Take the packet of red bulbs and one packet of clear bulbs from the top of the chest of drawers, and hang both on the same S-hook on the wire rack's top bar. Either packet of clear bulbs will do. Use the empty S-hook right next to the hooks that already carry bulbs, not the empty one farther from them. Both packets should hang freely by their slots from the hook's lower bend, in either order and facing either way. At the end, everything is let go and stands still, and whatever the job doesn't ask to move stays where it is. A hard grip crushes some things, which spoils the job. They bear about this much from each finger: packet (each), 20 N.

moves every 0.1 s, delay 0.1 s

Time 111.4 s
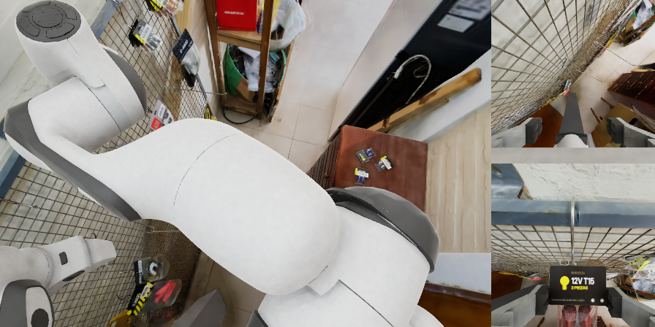C572 R416630316467594509526500597057e523569234 L411657231503600496588499548078e462567131

R492500501
R492502500
R493503500
R494505500
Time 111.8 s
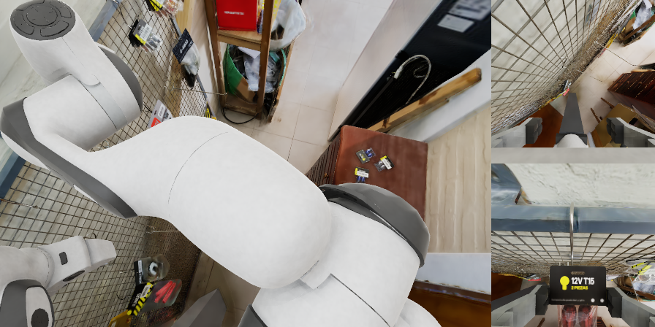C572 R414630316467594509526500597057e522569235 L411657231503600496588499548078e462567131

R495506500
R495506500
R495506500
R494505500
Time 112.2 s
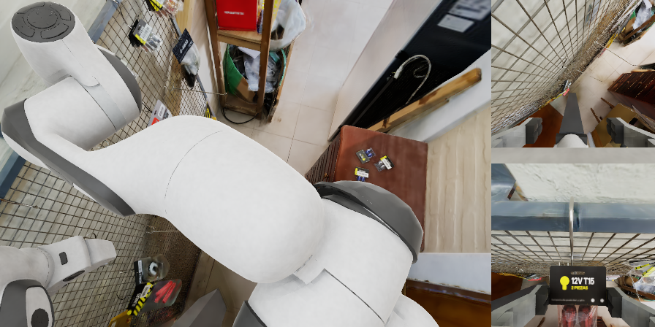C572 R413632316468594508526501597057e521570236 L411657231503600496588499548078e462567131

R494504500
R495504500
R495502500
R496501500
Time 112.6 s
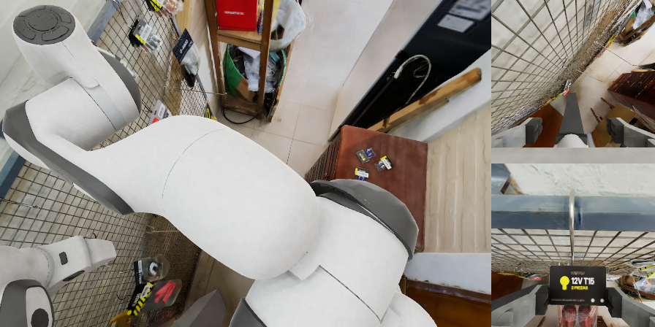C572 R413633316468595508526501597057e520570236 L411657231503600496588499548078e462567131

R496500500
R496500500
R496500500
R496500500
R497500500
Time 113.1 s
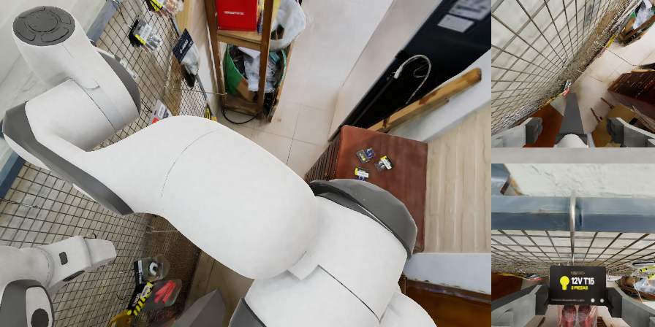C572 R412633316468594508526501597057e520570236 L411657231503600496588499548078e462567131

hold
hold
hold
hold
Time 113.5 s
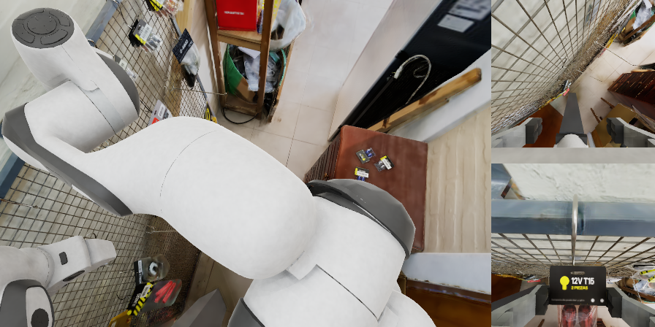C572 R412633316467594509526500597057e520571236 L411657231503600496588499548078e462567131

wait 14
R502501500
R503502500500500498500
R504502500
R504502500500499497500
R505503499500499497500
R506503498500499497500
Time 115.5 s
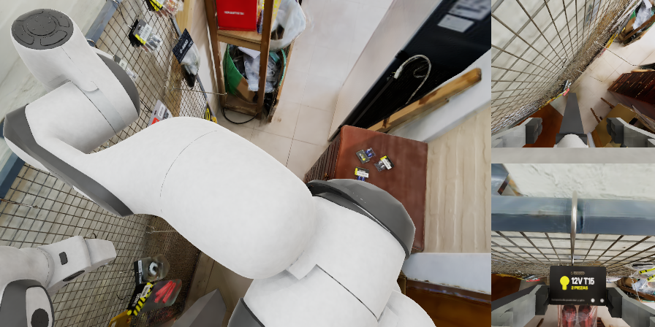C572 R412634317468594510526499597058e520571236 L411657231503600496588499548078e462567131

R506504498500499496500
R507505497500499496500
R507505497499499495500
R508506496499499495500
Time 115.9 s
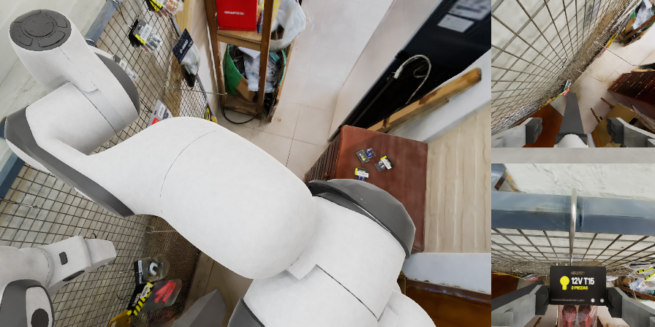C572 R412634317469594511525497597058e520571236 L411657231503600496588499548078e462567131

R508506496498499495500
R509507495498498495500
R507504496498499496500
R505501497499499497500
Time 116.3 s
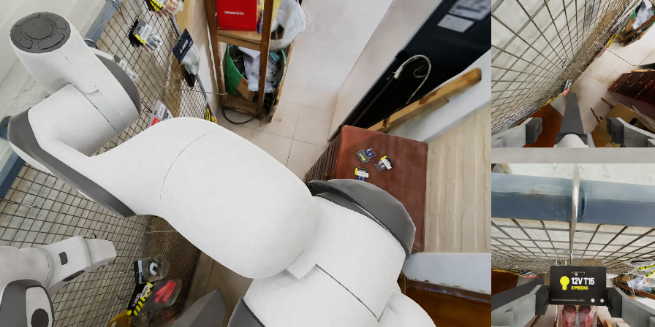C572 R414635317472595511524496597058e520571236 L411657231503600496588499548078e462567131

R504500497499499497500
R504500497499499497500
R504500497
R504500497
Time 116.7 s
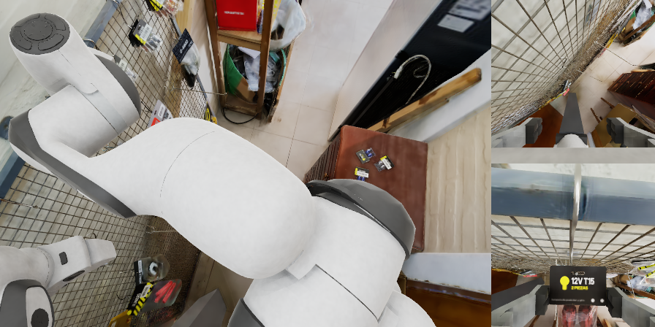C572 R414636317472595511524496597058e520571236 L411657231503600496588499548078e462567131

R504500497
R504500498
R504501499
R503501499
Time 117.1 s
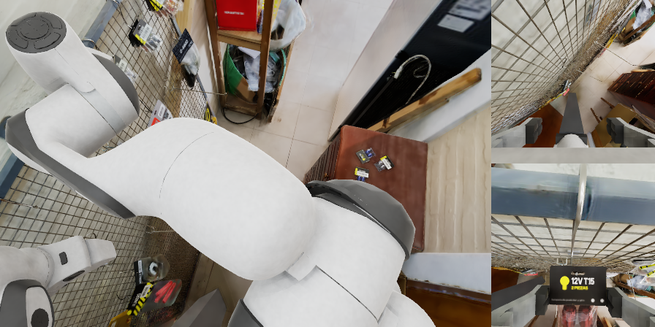C572 R414635316473596510523496597058e520571236 L411657231503600496588499548078e462567131

R503502500
R503502500
R501503499498502504500
R499504498498504508500
R498506498498504511500
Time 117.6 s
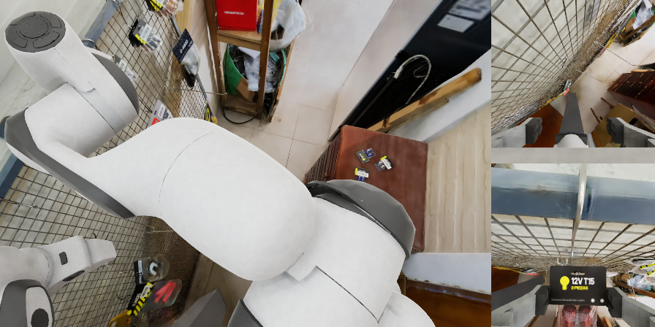C572 R414635316473596510524497597058e520570236 L411657231503600496588499548078e462567131

R497508499500503513500
R497509499502501516500
R496508499504500519500
R498504499504499517500
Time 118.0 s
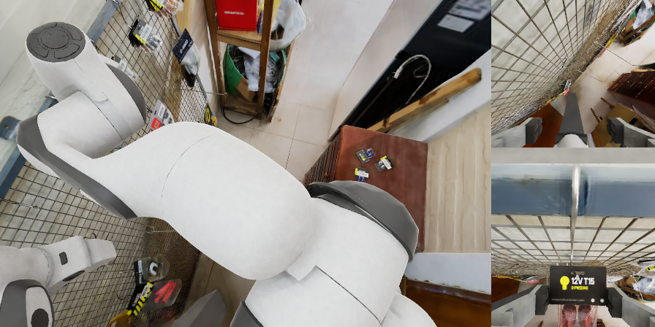C572 R413638316465593511527499596058e521570235 L411657231503600496588499548078e462567131

R498502498505499518500
R497501498505499520500
R498501498505499518500
R498501500506500518500
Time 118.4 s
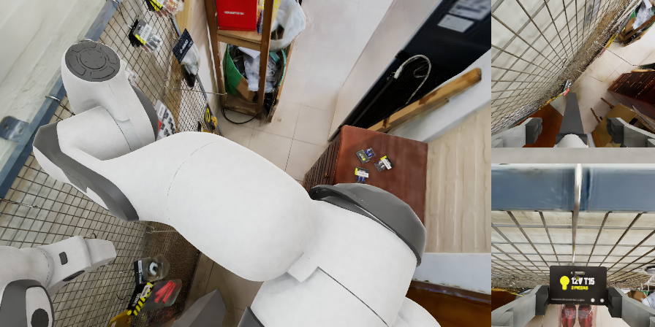C572 R411640316451586513527501596057e522569235 L411657231503600496588499548078e462567131

R498500501507500519500
R499499501507500518500
R500499502507501515500
R502497503506501510500
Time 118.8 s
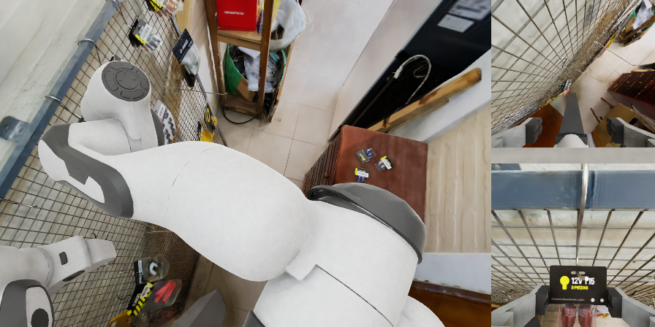C572 R409642315437576515526502597057e522569235 L411657231503600496588499548078e462567131

R503496504505501507500
R503496504504501504521
R503496504503502504521
R503496504503502503511
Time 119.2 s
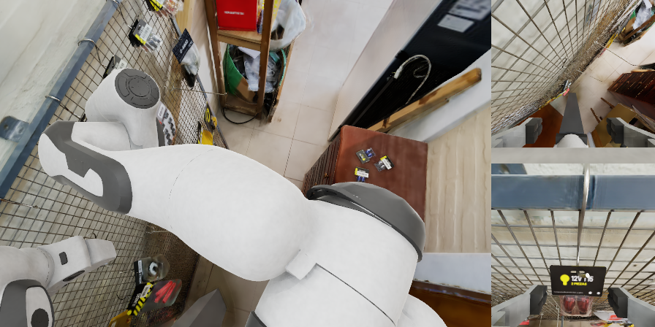C572 R409642315434573516525502597074e522569235 L411657231503600496588499548078e462567131

R503496503503502503500
R503497503503502502500
R502498501
R502499500
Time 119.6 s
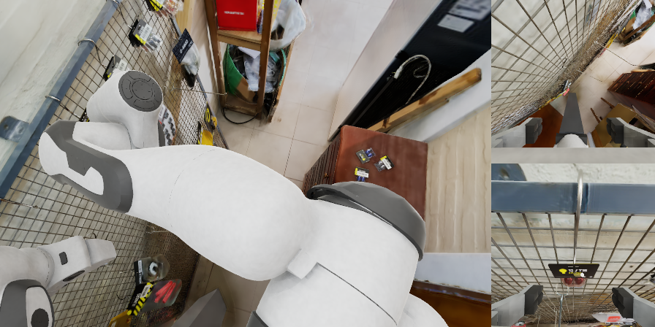C572 R409641316432571518526500596076e523569235 L411657231503600496588499548078e462567131

hold
hold
hold
hold
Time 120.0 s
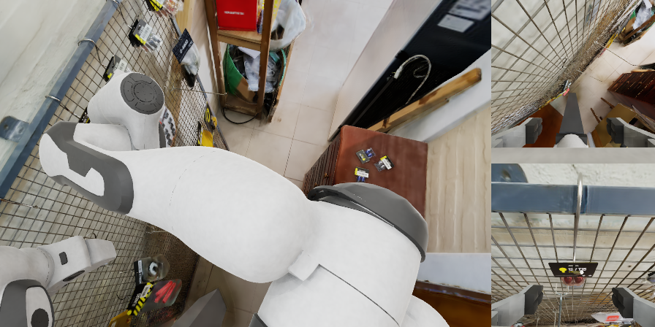C572 R410641316432571519527500596076e523569234 L411657231503600496588499548078e462567131

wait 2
R514498497499500498500
R528496494498500496500
R530496493498499495500
R539496494498499494500
R545497496497499493500
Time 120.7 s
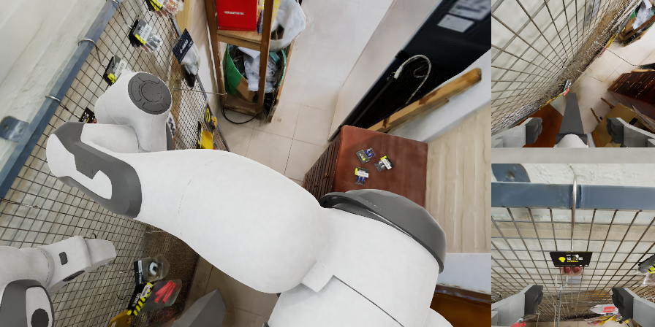C572 R415640315434572520528500596076e526567232 L411657231503600496588499548078e462567131

R551499498497498491500
R544500498498498492500
R545501499498500492500
R546502499497501492500
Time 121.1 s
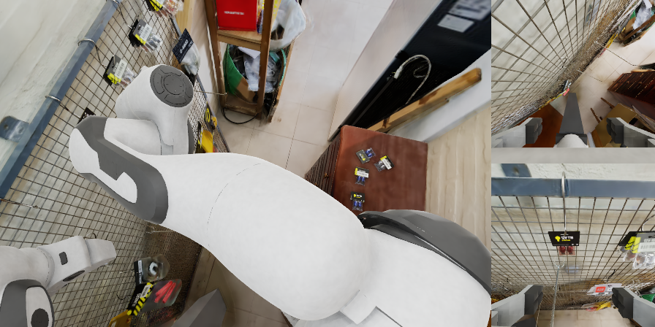C572 R428640316437576519528500596076e532564227 L411657231503600496588499548078e462567131

R549504500497502492500
R542503500497503493500
R543503501496506493500
R544504501496509493500
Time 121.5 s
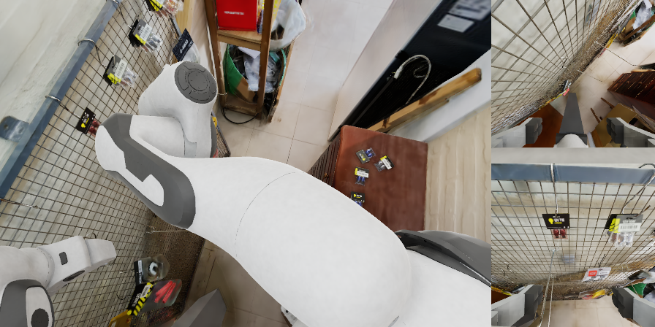C572 R440641317442579520530499595076e537563222 L411657231503600496588499548078e462567131

R548505502495511492500
R541504500496510493500
R542505501495511493500
R544505501495513494500
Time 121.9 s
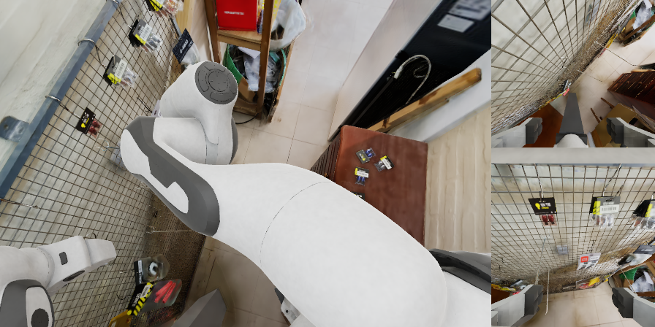C572 R451642319448582523538498593076e540562219 L411657231503600496588499548078e462567131

R548507502494515493500
R541505501495513494500
R542506501495513494500
R543507502495514495500
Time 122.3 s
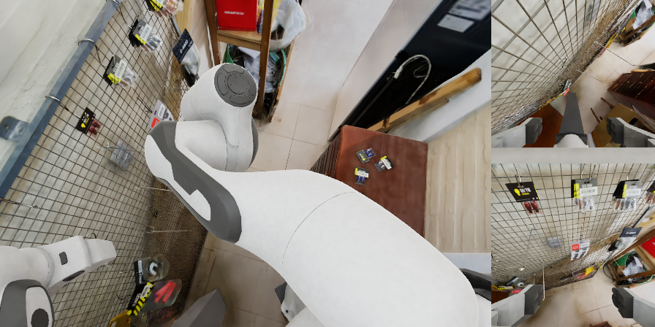C572 R465645321455585527550499587076e544561215 L411657231503600496588499548078e462567131

R547508503494515494500
R540507502495513495500
R541508503495513495500
R542509503494514495500
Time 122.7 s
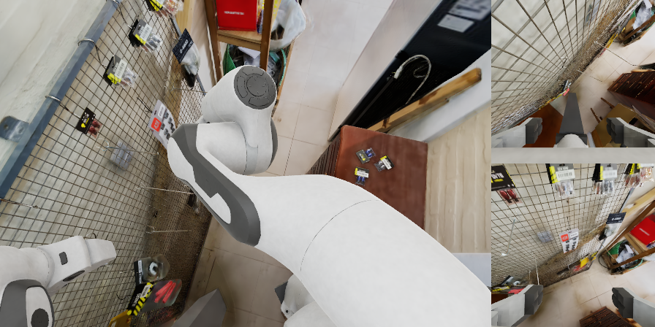C572 R477647322462588529560499580076e546561212 L411657231503600496588499548078e462567131

R547510503494515494500
R539508503495513495500
R540509503495513495500
R541510503494514496500
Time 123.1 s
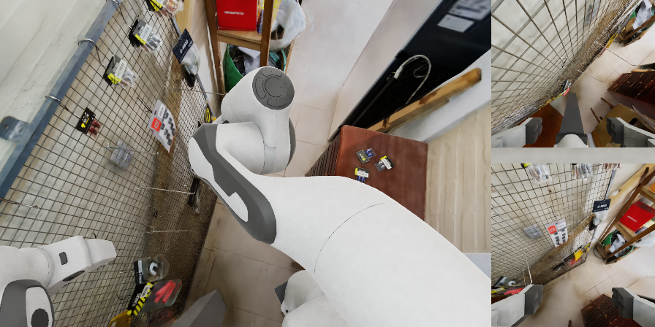C572 R489651324469590531570499572076e547561210 L411657231503600496588499548078e462567131

R546512504493515495500
R539509503494513496500
R539510503494513496500
R540511503494514496500
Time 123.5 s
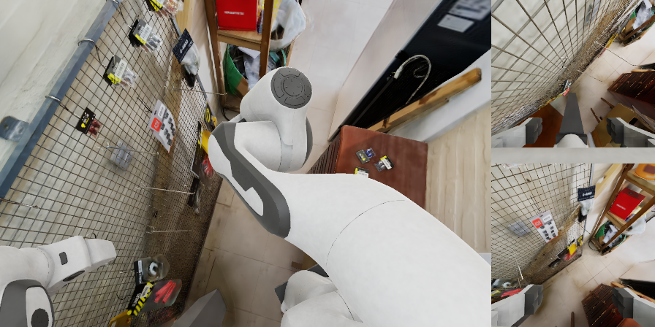C572 R501654326476592530578500562076e547561210 L411657231503600496588499548078e462567131

R544513504494515496500
R538511504494513496500
R539512504494513496500
R539514505494513496500
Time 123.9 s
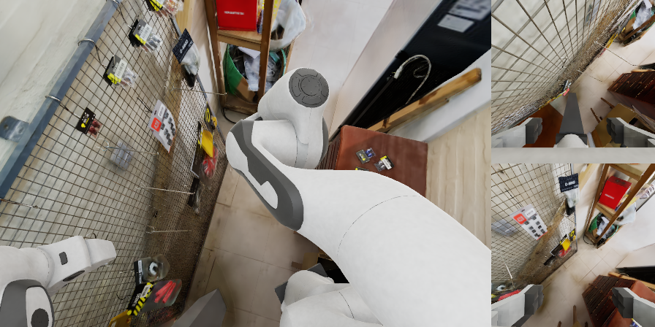C572 R512658327481594530584500554076e547561210 L411657231503600496588499548078e462567131

R543517507493514496500
R536516507494512497500
R537518508493513497500
R539520509493514497500
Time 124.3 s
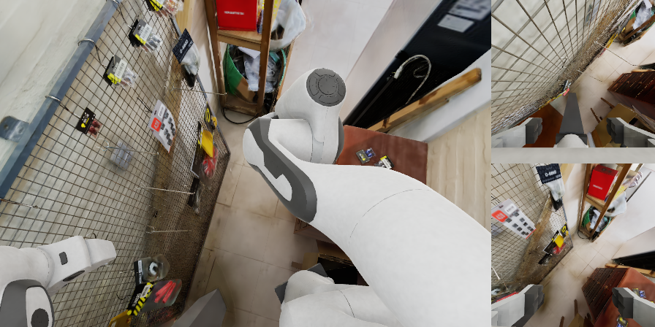C572 R525661328486595528591500542076e548561211 L411657231503600496588499548078e462567131

R543522509492515497500
R536519509493512497500
R537520509493512497500
R538521511493513497500
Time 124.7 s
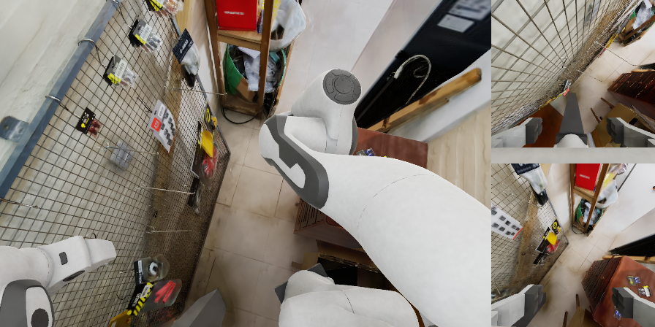C572 R536667329491596525595501532076e548561215 L411657231503600496588499548078e462567131

R542522512492515497500
R536519513493513497500
R537520515493513497500
R538522515493513498500
